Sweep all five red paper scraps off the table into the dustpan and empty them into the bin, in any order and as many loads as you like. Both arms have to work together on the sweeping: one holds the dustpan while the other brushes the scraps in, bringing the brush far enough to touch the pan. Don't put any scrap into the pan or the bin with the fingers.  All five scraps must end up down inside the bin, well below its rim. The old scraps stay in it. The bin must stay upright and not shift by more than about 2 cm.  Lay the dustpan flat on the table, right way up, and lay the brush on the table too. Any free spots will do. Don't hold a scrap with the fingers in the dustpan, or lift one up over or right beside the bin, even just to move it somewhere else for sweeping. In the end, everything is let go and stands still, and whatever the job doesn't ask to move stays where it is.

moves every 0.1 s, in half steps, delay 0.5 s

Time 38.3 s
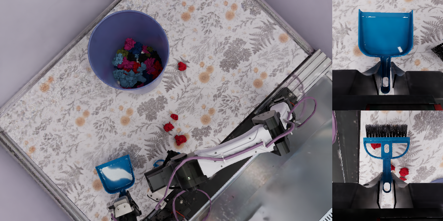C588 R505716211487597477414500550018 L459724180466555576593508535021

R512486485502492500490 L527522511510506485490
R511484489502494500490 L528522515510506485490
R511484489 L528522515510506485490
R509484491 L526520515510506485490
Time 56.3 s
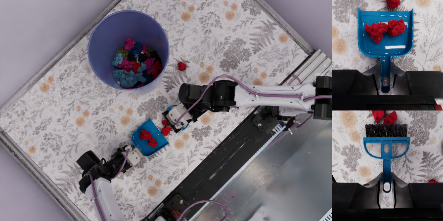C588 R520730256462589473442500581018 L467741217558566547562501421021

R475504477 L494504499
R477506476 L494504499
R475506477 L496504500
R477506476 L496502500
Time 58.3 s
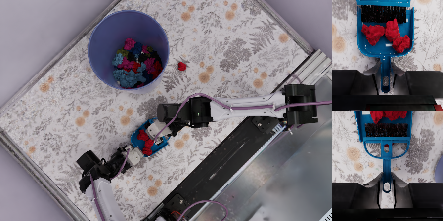C588 R503731245460588473442499581018 L467741216557568546562501421021

R561462558500490496490 L559484488507482475490
R561480558499486494490 L574482500513478470490
R561486558497482494490 L575476522519476470490
R562482566496480496490 L580474531525474469490
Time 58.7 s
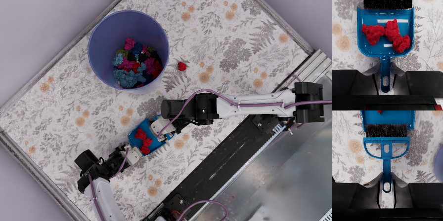C588 R508726249461588474443499582018 L464740218555570546561505421021

R561480576496482498490 L585472541525472469490
R558482574496478498490 L584470549525472471490
R548484549496478498490 L568470547523478473490
R542484552496478500490 L568470551521478476490
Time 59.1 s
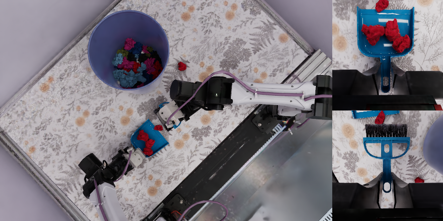C588 R514719260461589475442498582018 L469740216554568550565504424021

R540486556494478503490 L567470557520478478490
R536490550494480501490 L564474547516482478490
R539496560492482499490 L564474553512482483490
R539504558492478497490 L553476559511478487490
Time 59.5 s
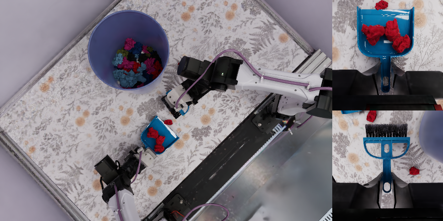C588 R520718273463589474440499580018 L480740219552562559572504431021

R541510562490478497490 L557480560507478489490
R545510561490478497490 L554472567509478489490
R542508554490480499490 L539464576511476489490
R539506544490478499490 L531462581511476491490
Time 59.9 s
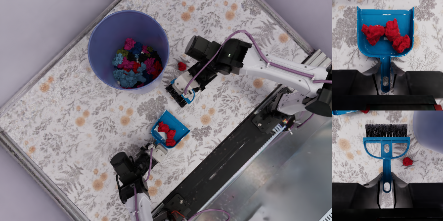C588 R524716284463589473436496577018 L491739224552555565576504435021

R539506542488480499490 L529464583511478491490
R542508550488480499490 L524462594511476491490
R547512557486480500490 L525462602511476491490
R549516561486478500490 L523468604509474489490
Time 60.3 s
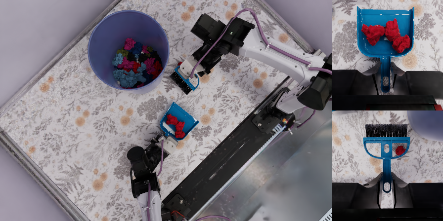C588 R528717297464589472432496573018 L500738232549554568579504439021

R540514536486482500490 L517470581509478491490
R540518532486480500490 L505468580507476491490
R540520532484480500490 L495466583503476494490
R536518532486482500490 L495464583503478494490
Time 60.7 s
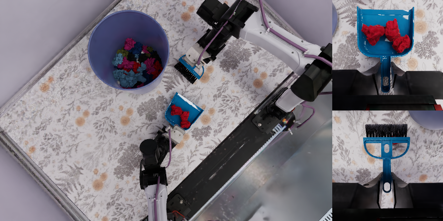C588 R532717308466589470427495569018 L505737242544554572584504446021

R538524530484486500490 L491470569498480496490
R536524516484486498490 L491480547494482497490
R538520482484488498490 L493496531488486497490
R543520455486490498490 L494506523488488497490
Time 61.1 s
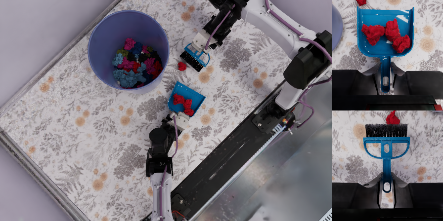C588 R537720320468589468423495564018 L508737252538554575588504453021

R542516445485494496490 L501510512489492495490
R519508454492496497490 L505514508488494497490
R489492475504498502490 L509510507488496497490
R482492480506498503490 L509504513490496497490
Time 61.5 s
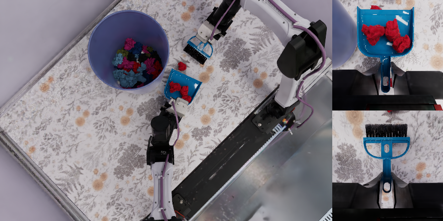C588 R540723328469589465420495560018 L505733263530555578592506461021

R483496478 L509504505492498497490
R492500481500500496490 L508506499493498495490
R498502486495502494490 L508508495495498494490
R501504488495502494490 L508508497497498494490
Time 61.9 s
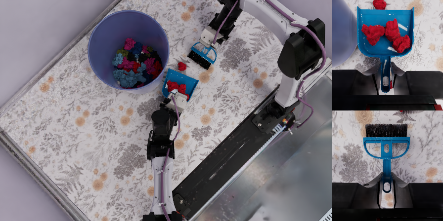C588 R543728324472588461419500558018 L504736264526562574593505463021

R497508488493500495490 L508508497497498494490
R495512490493500493490 L509510493497498494490
R495514490493500493490 L509510493497498494490
R500514486493500493490 L510508495497498494490
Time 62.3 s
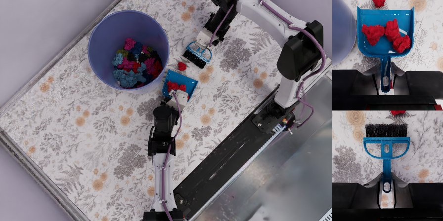C588 R538728325471589465418496557018 L504738263525566571593504464021

R506510483491500493490 L510508495497500494490
R508506483491500495490 L510508495497500494490
R510506483491500493490 L510506497499500494490
R510506483491500493490 L510502499501500494490
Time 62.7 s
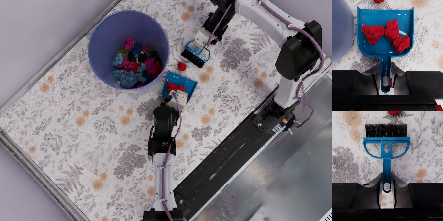C588 R536729326471589466418495557018 L504739262524568569593504464021

R510506483491500493490 L508502499501500494490
R510506483491500495490 L508502499501500494490
R510504485493500495490 L508500501501500494490
R509500487494500497490 L506500501
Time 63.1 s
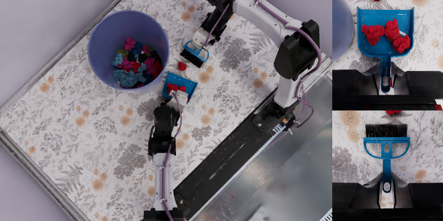C588 R536729326471589466418495557018 L504740262524569569593504464021

R507500489 L506498503
R503500494 L504496504
L502498502
hold
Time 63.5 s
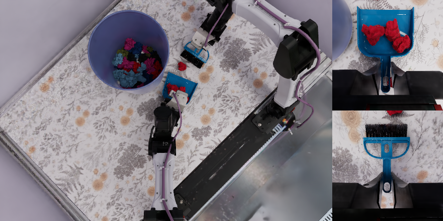C588 R536730325472589465418497557018 L504740262524569568593503464021

hold
hold
hold
R493500493500496500490 L497506494494500503490
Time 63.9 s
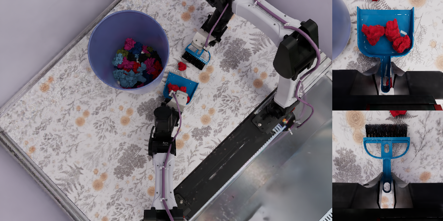C588 R537730324474589463418500557018 L505740262526568569593501464021

R487500487498490500490 L495510489490500505490
R475500475498484500490 L495510489490500505490
R464500466498478502490 L495508489492500505490
R458490466502478504490 L493504493494498505490
R456480469505482508490 L493502495494498505490
R455466479509488511490 L493502495494498505490
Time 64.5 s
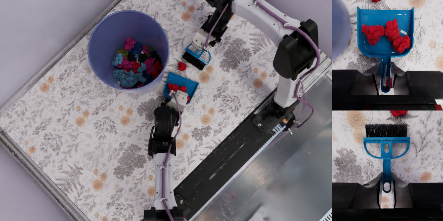C588 R537730323474589462418500557018 L505740262526568569593501464021

R456458485512494515490 L493502495494498505490
R471470473507498511490 L494502497
R483480460503502508490 L494502497
R483480456503502510490 L494502497
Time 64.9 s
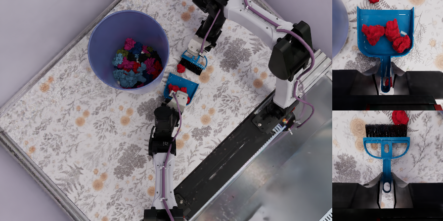C588 R532730318478589459413501550018 L505741261526569568593500464021

R483480456503502510490 L494502497
R474478463505502511490 L494502497
R472478467507502513490 L494504497
R477480474507502513490 L496504496
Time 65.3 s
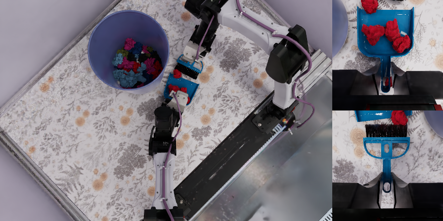C588 R528729314479589459411500545018 L506741261526569567593500464021

R480478484507502513490 L498504496
R481488496506502513490 L498504496
R484500502506502513490 L498502498
R490512501505502511490
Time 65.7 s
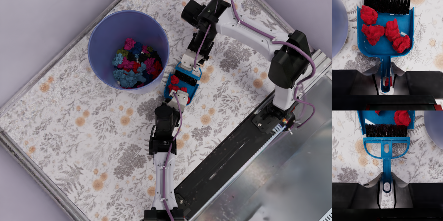C588 R526730307480589459411501545018 L506740261525570567593500464021

R496520498503500508490
R498510498503500508490
R498500498503500506490
R508480515500500502490
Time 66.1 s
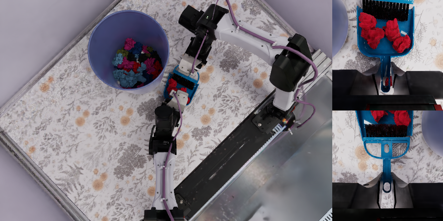C588 R524730304479589460411499545018 L505741261525571566593500464021

R520460532498500498490
R528436551 L499474512506502499490
R533424565 L499448524510502499490
R548440549498504498490 L501456506512506497490
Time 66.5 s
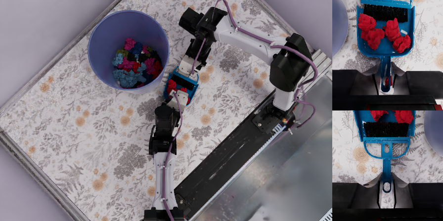C588 R524733304478589459411499545018 L505741261525571566593501464021

R555458524498504496490 L506468485513512494490
R560472497498510496490 L503462474523520489490
R557468488500514500490 L503454470531528485490
R550466464502522504490 L493442469538536480490
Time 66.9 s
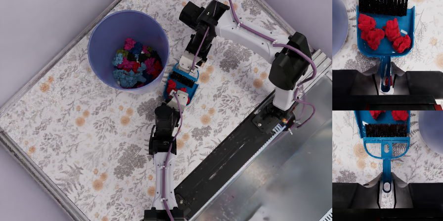C588 R524727308477589459411498545018 L505741261525571566593501464021

R539462451505530508490 L486432467544544477490
R517474434503532510490 L482432462542546479490
R496488426503534512490 L477434456538548484490
R479500418501532512490 L481442452533550488490
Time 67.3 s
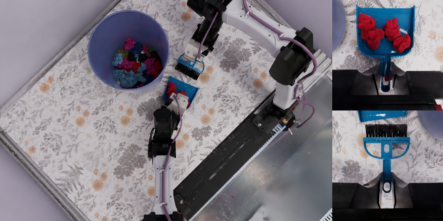C588 R530723312478588458413501549018 L504741256527572564592501461021

R473508416502532514490 L472448449527548491490
R469506423502534516490 L464452448523546493490
R470502443502530516490 L470452463522540496490
R470500447502530518490 L464452470522538496490
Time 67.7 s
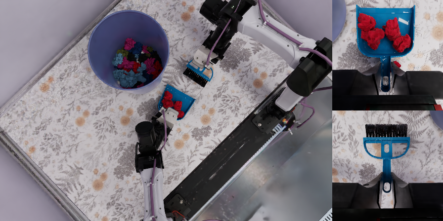C588 R538720303475588460419504559018 L497738248539564566587498450021

R470502449500530518490 L464464468519538494490
R476502460502524516490 L479476470515530490490
R476496462502522516490 L476490468509528489490
R474496467504522518490 L481490470507526489490
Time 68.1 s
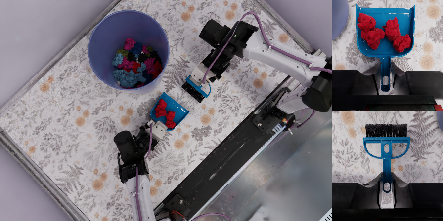C588 R538723288471588462426505567018 L488736239549560563578501438021

R480502462504522516490 L469486477507524491490
R482502460504522516490 L461486478505520493490
R479498470506522515490 L474486481503520494490
R478500478506522515490 L482486484500518496490
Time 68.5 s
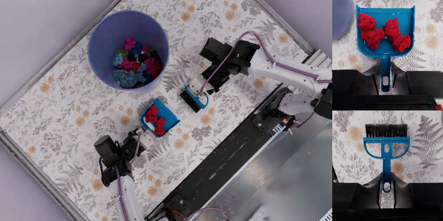C588 R537725279467587464434505575018 L478734234554560559570506429021

R481514488506518513490 L500502478493512495490
R483530494507514511490 L513518470489508495490
R484526504507512509490 L517518476491502493490
R478524504509508507490 L516520484489500495490
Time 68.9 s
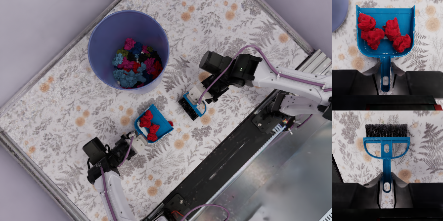C588 R536726270463586465439506579018 L471735230558563552563506422021

R468520503511506507490 L517520490490498497490
R470526499511504505490 L518520496490498499490
R470520503511504505490 L518516498494496497490
R471506509511504507490 L516510502495494494490
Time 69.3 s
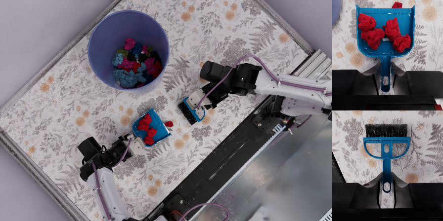C588 R537730266461586466444507583018 L469736228560566545557505418021

R469498513511506509490 L511504505499492494490
R467492514511504509490 L511500505499492494490
R461486514511504511490 L513500505501494492490
R457482515511504511490 L515498504501494492490
